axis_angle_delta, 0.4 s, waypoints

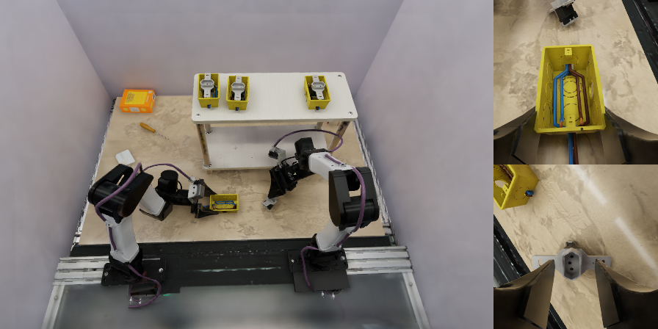R 245 -179 56, 4 70 -71, 59 -59 -55, 46. L 220 35 31, -7 -98 -18, -100 7 1, 60. Camera -166 -26 983, 50 -6 -87, -7 -100 3

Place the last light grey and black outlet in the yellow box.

right position: -0.9 0.2 -0.8; rotation: -0.52 0.85 -0.04 1.7; gripper: 4.6
left position: 0.0 0.0 0.0; rotation: 0.39 -0.02 0.92 0.1; gripper: 1.9
